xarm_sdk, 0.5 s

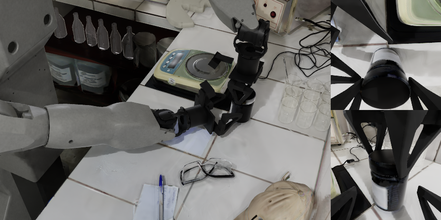R 539 280 53, 64 77 -7, 77 -64 0, 89. L 562 307 90, -1 1 -100, 4 100 1, 64. Base. Head 0 59. Camera 728 -558 859, -30 65 -70, 90 43 0
right.set_servo_cartesian([538.5, 279.8, 53.2, 179.7, -86.1, 50.5])
right.set_gripper_position(841)
left.set_servo_cartesian([561.6, 307.5, 89.6, 179.3, -0.5, 177.9])
left.set_gripper_position(600)
base.move(0.0, 0.0, 0.0)
head.move(0.0, 59.3)

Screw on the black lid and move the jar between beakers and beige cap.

right.set_servo_cartesian([534.4, 196.1, 84.5, 193.8, -66.5, 26.6])
right.set_gripper_position(666)
left.set_servo_cartesian([587.6, 304.4, 110.0, 178.9, -0.4, 183.5])
left.set_gripper_position(501)
base.move(-0.1, 0.0, 0.0)
